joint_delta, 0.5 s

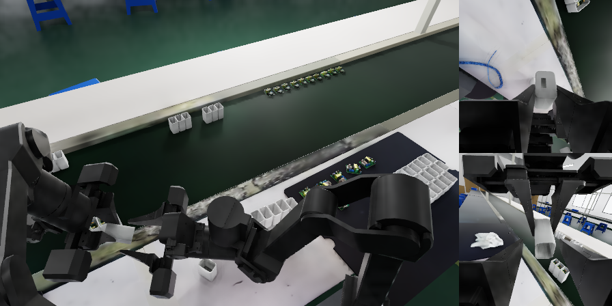R joints 39 100 28 72 -18 -12, 299 113 204, 55 84 -1, 82 -53 21, 50. L joints -1 100 92 -82 20 -57, 316 139 217, 1 -33 -94, 83 -52 19, 21. Camera -14 82 689, 61 -33 -72, -48 -88 0

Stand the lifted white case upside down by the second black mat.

R491446472477493500497 L500500500500500500496
